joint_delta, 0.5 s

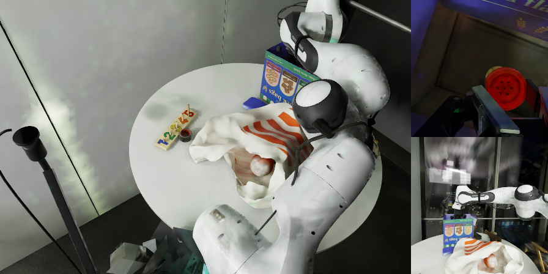R joints 156 -64 -118 -56 -57 105 -150, 809 76 148, 16 -2 -99, -10 -99 0, 50. Camera -213 -4 868, 60 28 -75, 44 -90 2

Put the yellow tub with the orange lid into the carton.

R525400527561429543499460
